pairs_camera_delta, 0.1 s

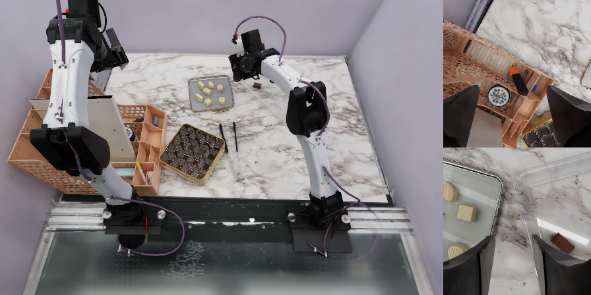R 77 -301 1028, -31 -20 93, 90 -37 22, 44. L -354 -238 750, -33 -12 94, 87 -44 25, 86. Camera 839, 0 -48 -88

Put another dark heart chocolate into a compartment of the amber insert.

R: position x=+78 y=-30 z=+2 rotation rx=+0.6 ry=+6.2 rz=+13.1 grip=+1 | L: position x=+0 y=+0 z=+0 rotation rx=-0.1 ry=+0.0 rz=-0.1
